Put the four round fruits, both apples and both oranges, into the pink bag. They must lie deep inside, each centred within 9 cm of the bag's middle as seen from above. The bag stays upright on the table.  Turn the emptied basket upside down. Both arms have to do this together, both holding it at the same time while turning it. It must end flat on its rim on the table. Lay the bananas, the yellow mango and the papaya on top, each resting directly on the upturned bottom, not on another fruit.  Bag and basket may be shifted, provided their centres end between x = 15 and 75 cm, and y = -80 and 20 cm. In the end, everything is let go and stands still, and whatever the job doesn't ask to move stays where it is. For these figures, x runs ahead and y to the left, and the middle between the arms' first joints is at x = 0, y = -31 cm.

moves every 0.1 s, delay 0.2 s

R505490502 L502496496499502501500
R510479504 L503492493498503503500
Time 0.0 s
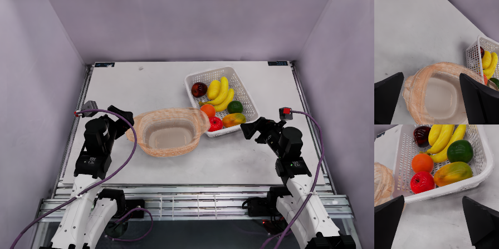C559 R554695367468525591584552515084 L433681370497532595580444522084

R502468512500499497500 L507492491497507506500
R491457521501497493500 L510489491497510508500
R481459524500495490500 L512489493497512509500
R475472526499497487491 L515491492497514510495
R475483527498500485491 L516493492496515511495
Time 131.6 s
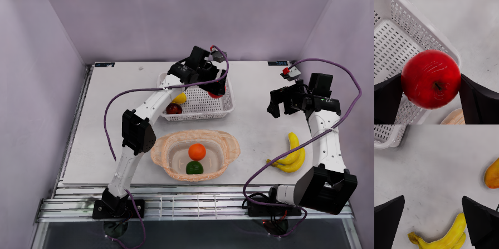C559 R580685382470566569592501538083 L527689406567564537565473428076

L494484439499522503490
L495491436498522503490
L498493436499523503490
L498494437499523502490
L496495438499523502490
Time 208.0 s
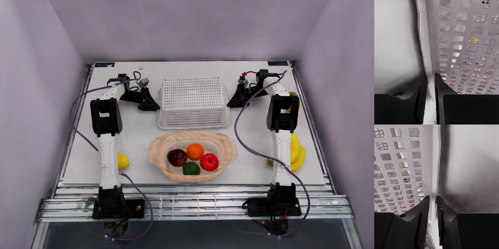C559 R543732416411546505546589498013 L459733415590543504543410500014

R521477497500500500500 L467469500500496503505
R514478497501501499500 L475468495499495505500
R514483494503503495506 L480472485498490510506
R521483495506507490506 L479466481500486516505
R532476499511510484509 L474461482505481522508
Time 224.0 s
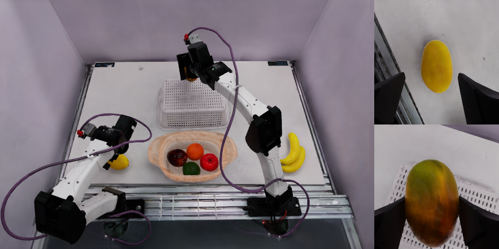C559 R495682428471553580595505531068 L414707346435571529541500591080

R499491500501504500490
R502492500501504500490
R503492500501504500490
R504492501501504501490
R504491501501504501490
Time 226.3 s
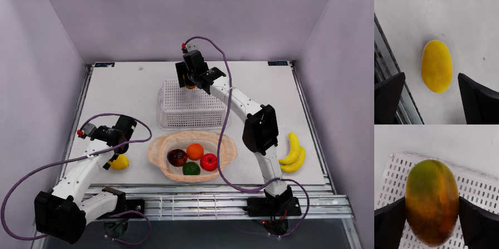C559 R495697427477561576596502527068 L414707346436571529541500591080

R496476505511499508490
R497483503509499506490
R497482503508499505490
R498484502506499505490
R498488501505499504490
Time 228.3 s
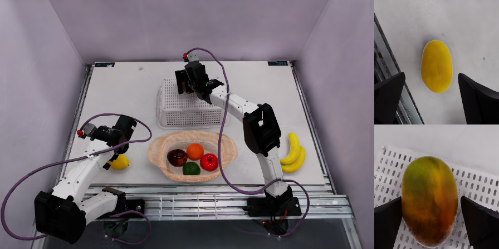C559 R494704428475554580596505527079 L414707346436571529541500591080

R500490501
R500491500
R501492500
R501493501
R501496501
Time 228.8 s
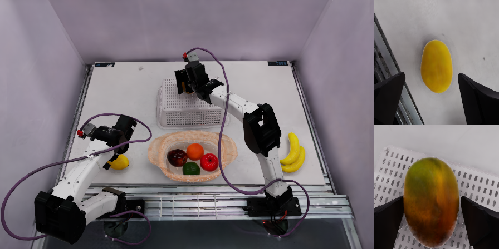C559 R493703428473553580596506528079 L414707346436571529541500591080

hold
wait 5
R499490504
R498478506
R502457504
R507447499498501498500
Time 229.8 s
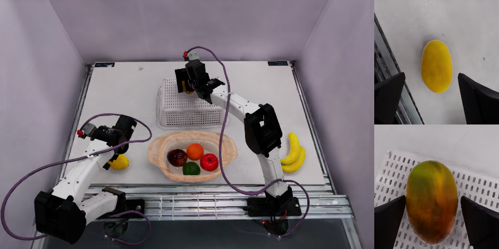C559 R493700428473552581596506528079 L414707346436571529541500591080

R525458483495504494500
R541467469493506491500
R551488462492508490495
R554495463494509491495
R552502467496509492500
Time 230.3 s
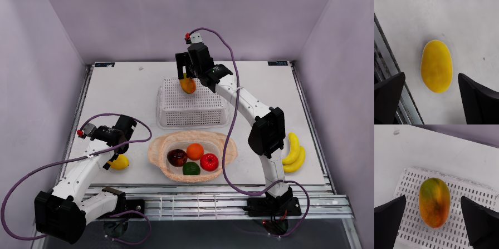C559 R496677426473549583596507527079 L414707346436571529541500591080

R539508477497507493500
R537514480497507493500
R537515480498507493500
R541516476498507493500
R534507482500507495500
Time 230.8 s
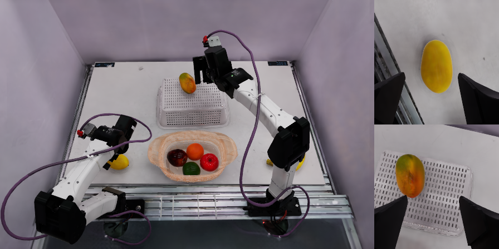C559 R513675415483553583598502519075 L414707346436571529541500591080

R534503484502507496494
R535505484503507496494
R541513480501508494500
R533510485501507495500
R532507486501507495500
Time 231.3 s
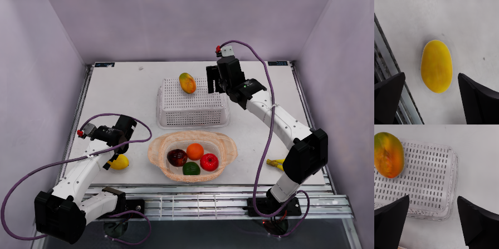C559 R526677405490554583599498513069 L414707346436571529541500591080

R534510485501507495500
R540515479500507494500
R533513483500506495500
R533510484500506495495
R534511484500507495495
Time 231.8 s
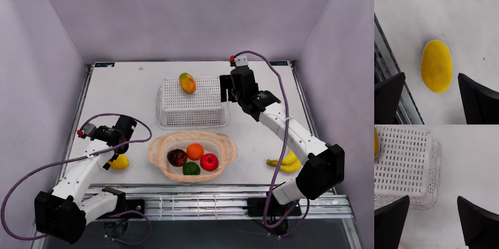C559 R539680397497554584600494507069 L414707346436571529541500591080

R540516480499508494500
R533515483499506494500
R533512483499506494500
R535514482499506494500
R539518478498507494500
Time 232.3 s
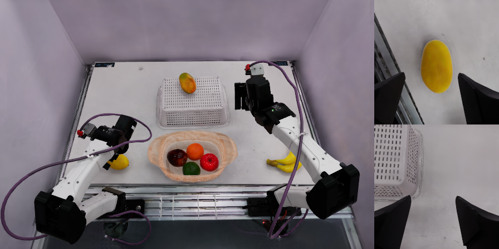C559 R552681389504552585600492500065 L414707346436571529541500591080

R532515482498506494500
R532514483498506494494
R533516482497505494494
R539522477496506494500
R532518481496505495500
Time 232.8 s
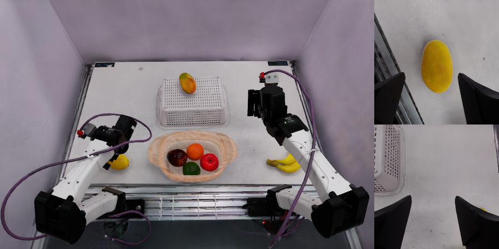C559 R564682381512550586599488493061 L414707346436571529541500591080

R529518480496504495500
R528520480495503495500
R534526475493503495500
R528522480494502496500
R527523480494502496495
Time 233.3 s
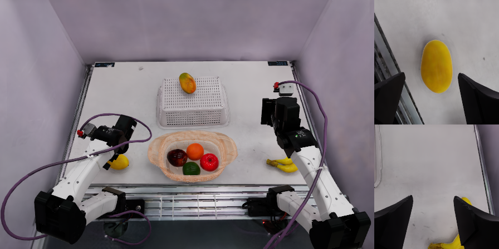C559 R578685373521548585597484484059 L414707346436571529541500591080

R526526479493501496495
R531530476492502496500
R526525481493501497500
R522527482493500497500
R521532484492499498500
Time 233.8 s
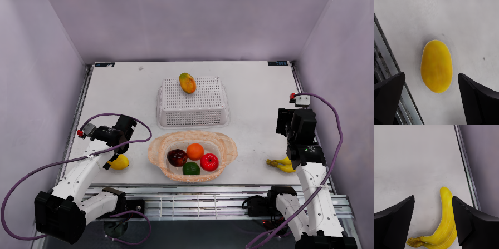C559 R592688364531546583595480475055 L414707346436571529541500591080

R523534483493500498500
R522529485495500498500
R511519494496497499500
R504518500497495500500
R502519503498495501500
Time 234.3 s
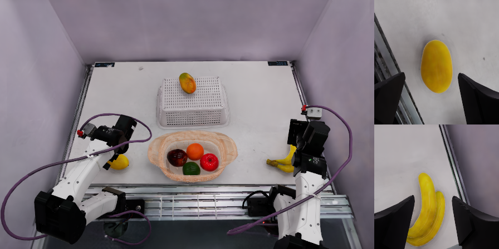C559 R604696356539548579592476469055 L414707346436571529541500591080

R503524501497497501500
R503523500497497501500
R503518501498497501500
R503516502498497501500
R502516502498498501500
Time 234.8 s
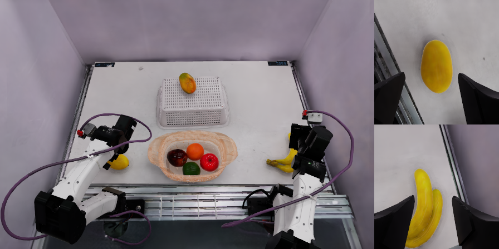C559 R606700354538548579592475471055 L414707346436571529541500591080

R502517502498498501500
R501516502498498501500
R501513502498498502500
R500510502498498502500
R499509502498498502500
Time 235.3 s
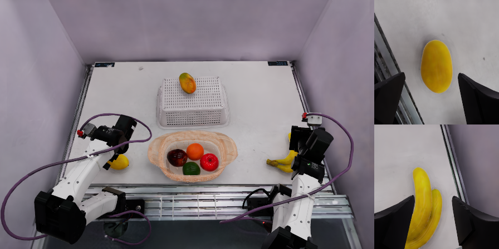C559 R607703354537547580593475472055 L414707346436571529541500591080

R498509502498498501500
R497509502498498501500
R498509501
R498507501
R498505501
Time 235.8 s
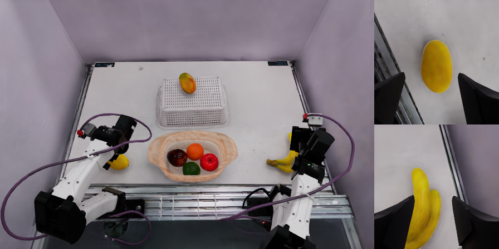C559 R608703354537547580593474472055 L414707346436571529541500591080

R499503501
hold
hold
hold
R492505502499501499500
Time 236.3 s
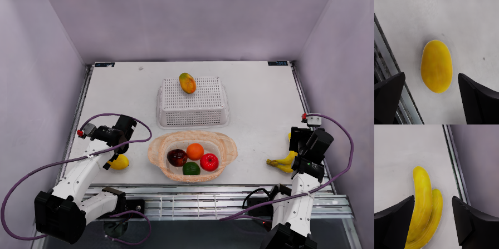C559 R607705355536548580593475473055 L414707346436571529541500591080

R485510504499503497500
R488523502498505494500
R500531497499510492500
R515533493500513493500
R519528495503512495500
R520518499506510496500
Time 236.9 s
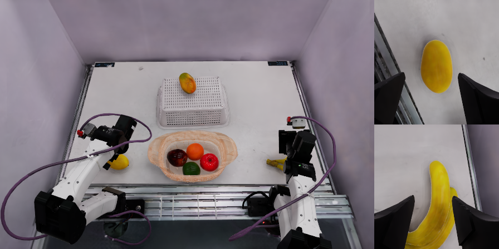C559 R600716356534552579593470480055 L414707346436571529541500591080

R519515501506508497500
R518510501506506498500
R515511500504505499500
R511508500503503499500
R508503504503501499500
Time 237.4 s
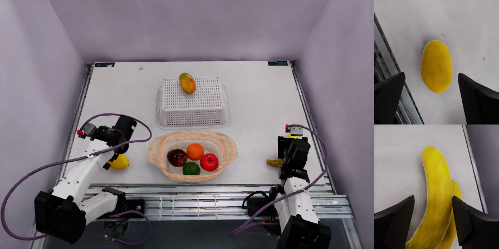C559 R605726354541550576590467472055 L414707346436571529541500591080

R506499504503501498500
R506498502
R506499500
R507501498
R506502498500502500460
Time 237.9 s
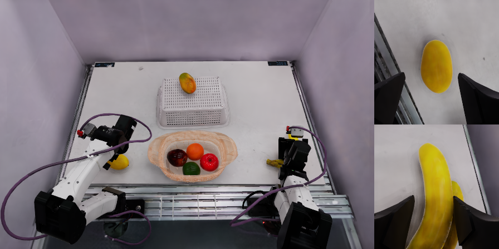C559 R606729355542548577590467472055 L414707346436571529541500591080

R506501498500502500460
R504501498499502500460
R503502497499502500463
R503502497499502500463
R503502497499502500463
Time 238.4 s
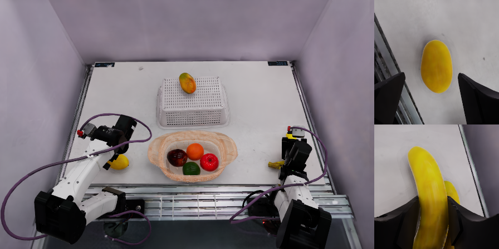C559 R607728356543546578590467471037 L414707346436571529541500591080

R501494499
R500486502
R499480502
R498475502
R498473501
R498476500
R499485498
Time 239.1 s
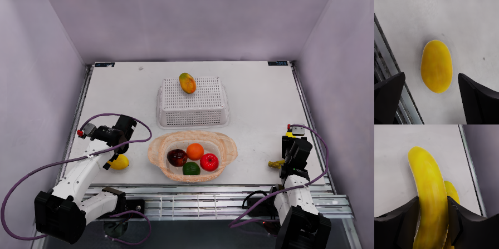C559 R606725356542548577590466472037 L414707346436571529541500591080

R501490498499503501490
R502491500500503501490
R502488502502503501490
R503486504503503500490
R503485504503503500490
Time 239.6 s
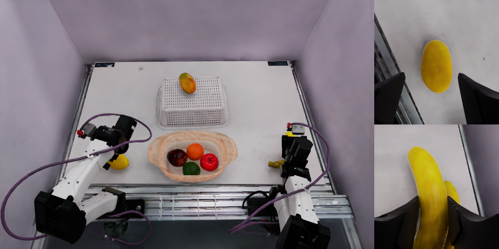C559 R605724355541550576590466473037 L414707346436571529541500591080

R503486505503502499490
R502491503
R501498500
hold
hold
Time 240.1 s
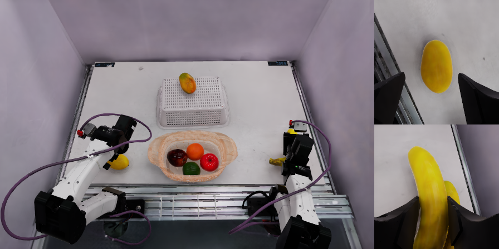C559 R606720356543548576589467470037 L414707346436571529541500591080

hold
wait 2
R496490503
R493480506
R485461512501499500490
R479447515
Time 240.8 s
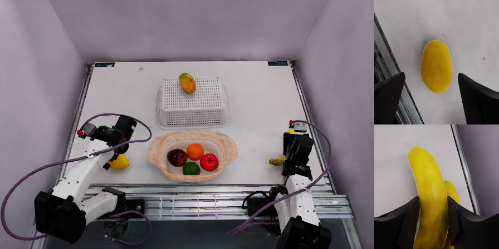C559 R606719356543549576590466471037 L414707346436571529541500591080

R470447518500499501490
R465453520498499501490
R467470519496500501490
R471486517493502500490
R475491516494503500490
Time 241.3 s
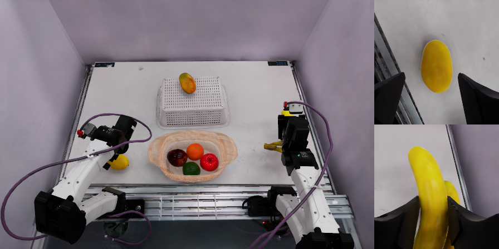C559 R593695366536542583592468476037 L414707346436571529541500591080

R485493510497504499490
R484489514500503500490
R482489517501502499490
R474488524500500499490
R479490520
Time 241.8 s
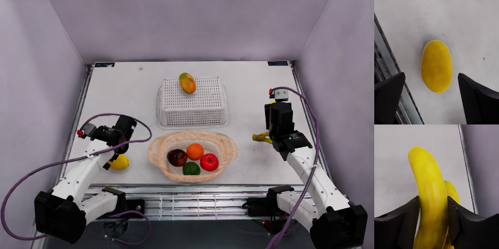C559 R582692374534547581592467481037 L414707346436571529541500591080

R480490520501501500490
R479489522501501500490
R472488527500500499490
R478492521
R479493520500500499490
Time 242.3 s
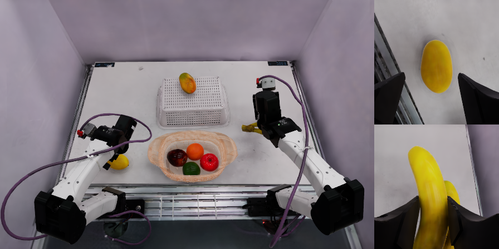C559 R571687383531547583593467484037 L414707346436571529541500591080

R479493520
R473490525500499499490
R478493521
R479494519500499499490
R478493520
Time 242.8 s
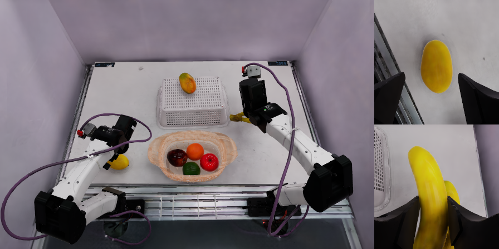C559 R559683393527546584594468487037 L414707346436571529541500591080

R471491526500499498490
R477494521
R479496520499499498490
R479495520498499498490
R472491526499499498490
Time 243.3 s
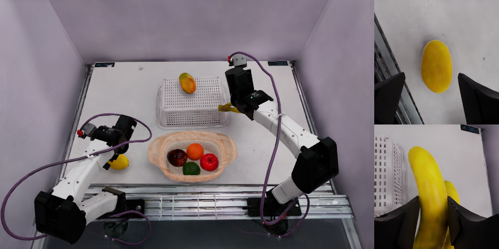C559 R548680403524546586594468491037 L414707346436571529541500591080

R477495520
R478498518498499498490
R478499518498499497490
R473495525499498498490
R478498519
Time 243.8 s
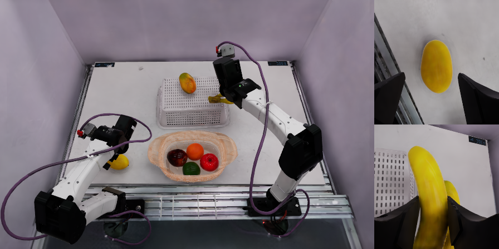C559 R538676412521545587595468494037 L414707346436571529541500591080

R478501519498498497490
R479502518497498497490
R476499521498498497490
R478503518498498497490
R486506510497498496490
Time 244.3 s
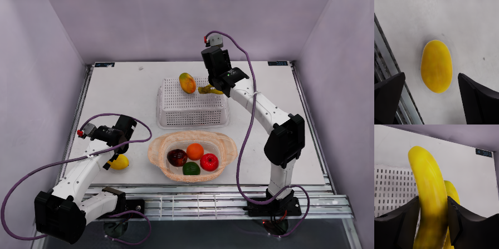C559 R527672422518544588595469496037 L414707346436571529541500591080

R490510507497499496490
R492510506497499496490
R492511507497499497490
R492512506497499497490
R494512505498499497490
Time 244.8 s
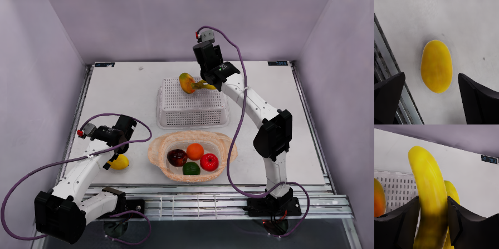C559 R521673427516544588595469498037 L414707346436571529541500591080

R494510504498499497490
R493509505499499497490
R492508506
R495508504499499497490
R498506502499500497490
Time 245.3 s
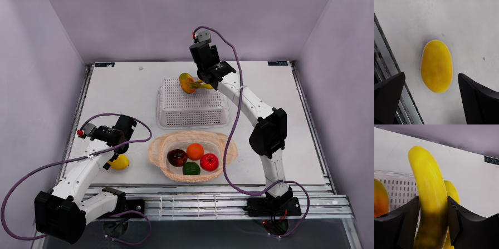C559 R519675429516545588595469499037 L414707346436571529541500591080

R500504501
R500503501
R500504501
R500505501499500497490
R501505500498500497490
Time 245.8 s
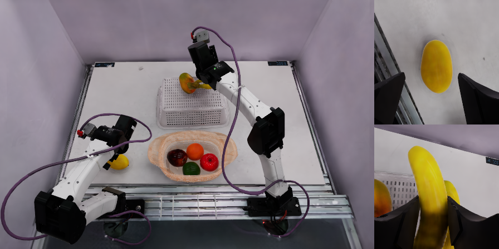C559 R518675430516545588595469499037 L414707346436571529541500591080

R501504500
hold
hold
hold
hold
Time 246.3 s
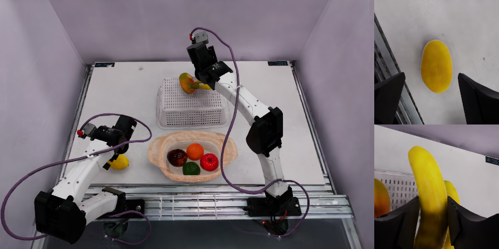C559 R518677430517546587594466499037 L414707346436571529541500591080

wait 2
R501510499
R502522498
R502536497
R502533496
R500510499506500504490
R498494502509500507490
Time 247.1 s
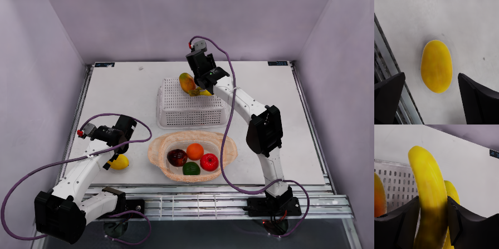C559 R519690429519550584592462502037 L414707346436571529541500591080

R497487502510500507490
R499489501509500506490
R499489500507500505490
R500491500506500505490
R500490500506500504490
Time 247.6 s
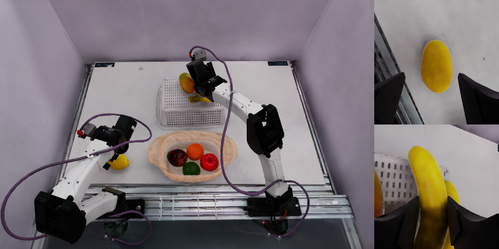C559 R519698429519550585593463501037 L414707346436571529541500591080

R500493499505500504490
R500493499505500504490
R500492500505500504490
R500494500505500504490
R500492501504500503490
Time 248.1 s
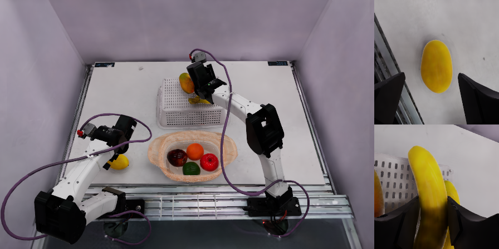C559 R518701429518549585593463501037 L414707346436571529541500591080

R500490502504500503490
R500490501504500503520
R500490501504500503520
R500490501504500503519
R501491500503500502500
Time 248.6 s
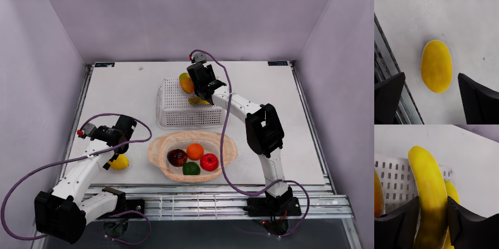C559 R518701429518548586593464500045 L414707346436571529541500591080

R501492499503500502500
R501493499
R502493498
R501491499
R500492500
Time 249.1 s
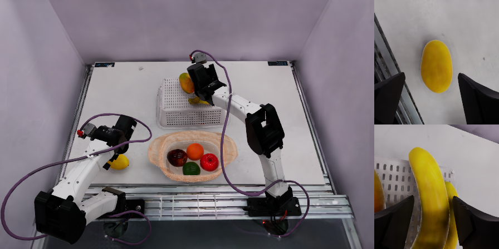C559 R518701430517546587594465500056 L414707346436571529541500591080

R500496500
hold
R500503500
R501503500
R500503500
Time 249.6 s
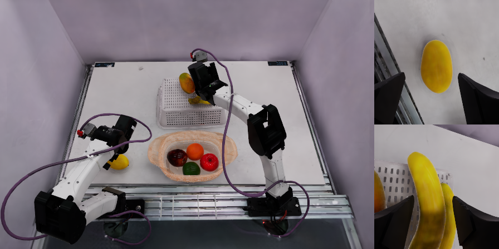C559 R518698430517545588594467499056 L414707346436571529541500591080

R500503500
R500503500
R500503500
R501503500
R500503500
R501503500
R500503500
R501503500
R500503500
R500503500
R500502500
R500503500
R500502500
R500502500
R500502500
hold
L501509501500498500500
L503518503500496500500
L503530503500494500500
L504538502500493500500
L503539503502494500500
L503536504503496499500
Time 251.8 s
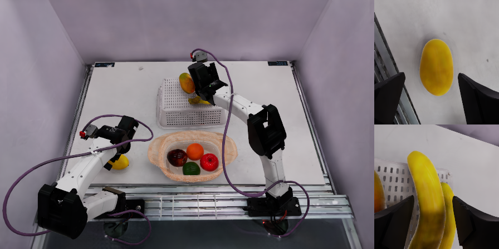C559 R518698429517545588594466499056 L414712346434571525538503593080

L503531505504498499500
L503527506504499499500
L503523506504499499500
L502522503
L502517503
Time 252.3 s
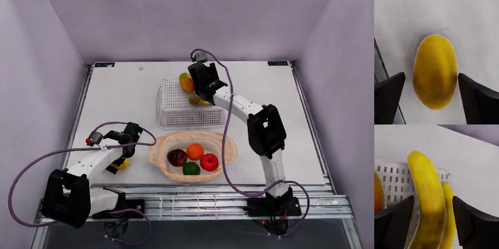C559 R518699430517545588594466499056 L414725346433571522533502594080

L502513503
L501508503
L501506502
L500506500
L500508498
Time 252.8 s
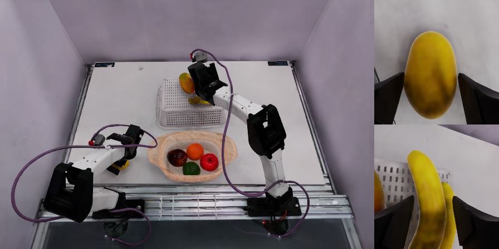C559 R518699430517545588594466499056 L414729347433571523533500594080

L500507497499501501460
L500506497499501501460
L500504498499501501460
L500503497499501501460
L500503497499501501460
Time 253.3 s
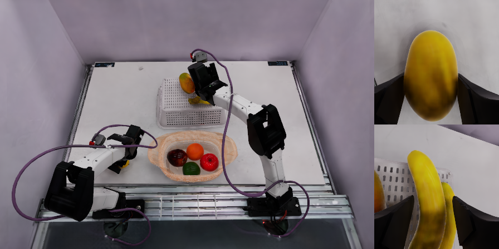C559 R518699430517545588594466499056 L414730348434571523533500594069

L500503497
L499495499
L498487501
L498479501
L499472502
L501470502
L500473500
